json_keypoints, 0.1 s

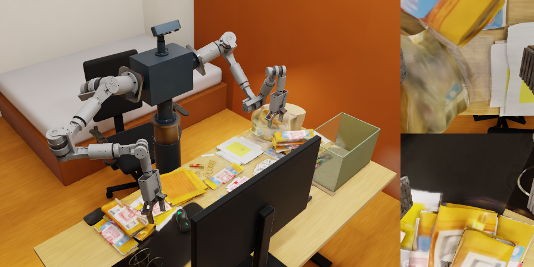R 465 -440 125, 28 -5 -96, 39 -91 16, 81. L 373 426 161, -2 1 -100, -1 -100 -1, 81. Camera 1405 -1048 1299, -61 55 -56, 67 74 0
{"right": {"points": [431.4, -433.5, 239.8, 445.2, -394.3, 116.5, 484.1, -485.6, 132.8]}, "left": {"points": [376.4, 424.8, 281.0, 372.9, 375.3, 160.7, 374.1, 475.9, 161.3]}}

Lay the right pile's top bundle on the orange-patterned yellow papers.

{"right": {"points": [382.1, -467.6, 223.4, 385.6, -425.1, 100.4, 416.2, -520.5, 109.5]}, "left": {"points": [376.3, 424.7, 281.0, 373.0, 375.3, 160.7, 374.0, 475.9, 161.4]}}
